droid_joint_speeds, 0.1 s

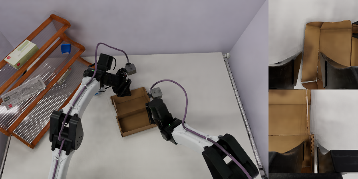R joints 31 108 55 10 14 9, 399 -104 21, 73 16 -67, 25 -97 5, 27. L joints -20 150 134 -45 44 33, 509 15 49, 10 -77 -63, -92 -31 24, 48. Camera 58 13 918, 46 -3 -89, -4 -100 1

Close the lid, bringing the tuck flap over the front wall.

[0.00, 0.00, 0.00, 0.00, 0.00, 0.00, 0.68, 0.00, 0.01, 0.03, -0.03, 0.00, 0.01, 0.45]
